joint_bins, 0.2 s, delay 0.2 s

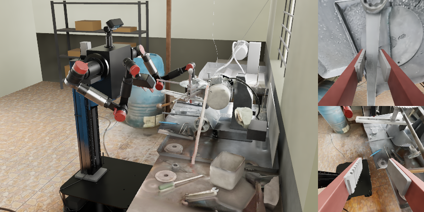R joints 143 -111 -87 -112 40 139 -29, 284 -49 318, 14 69 -71, 98 -20 0, 41. L joints -112 -70 87 -95 -21 116 15, 413 561 62, 4 -1 -100, -24 -97 0, 22. Camera 944 -1679 853, -32 88 -34, 94 34 0

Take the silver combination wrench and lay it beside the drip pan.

128 128 128 128 128 128 128 154 128 129 128 128 127 129 129 0
